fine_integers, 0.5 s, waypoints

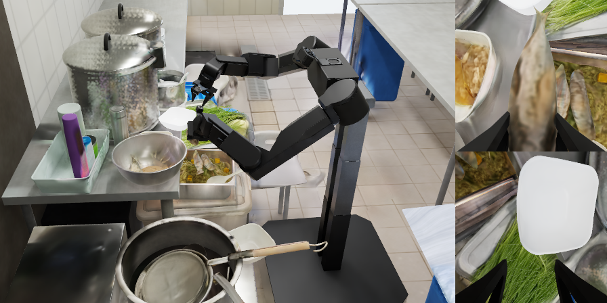R 471 -366 115, 40 0 -92, 80 -49 35, 49. L 507 -131 75, 34 -52 -79, -94 -15 -30, 40. Camera 553 1565 1164, -9 -82 -56, -99 11 0
47079,-36568,11536,24959,14592,5214,4946,50750,-13070,7521,20623,-19318,9508,3971

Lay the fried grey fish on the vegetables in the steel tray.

47080,-36579,11545,24956,14617,5277,4932,51312,-13308,-3214,19983,-20269,9294,3740
